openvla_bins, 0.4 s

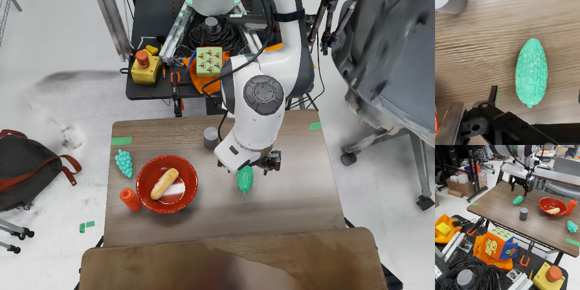R 77 65 856, 0 44 90, 100 7 -4, 88. Camera 862, 0 -45 -89

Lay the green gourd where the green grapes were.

128 139 151 127 128 127 235
